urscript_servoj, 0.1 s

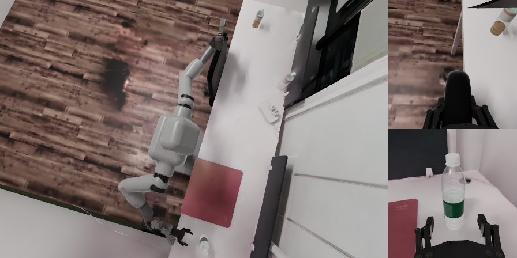R joints -51 20 41 -91 43 -17 28, 258 -582 157, 97 -19 -15, -19 -98 1, 71. L joints 24 48 -72 -73 -83 44 55, 79 900 232, 4 73 -68, 98 10 16, 41. Camera 138 -68 1486, -5 16 -99, 96 29 0
servoj([-0.8943, 0.3577, 0.7093, -1.5914, 0.7541, -0.2982, 0.4911]) # right
rq_move(4) # right
servoj([0.4205, 0.8407, -1.2637, -1.2756, -1.4446, 0.7723, 0.9621]) # left
rq_move(112) # left

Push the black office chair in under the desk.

rq_move(0) # right
servoj([0.4064, 0.8405, -1.2485, -1.2767, -1.4539, 0.7706, 0.9682]) # left
rq_move(255) # left
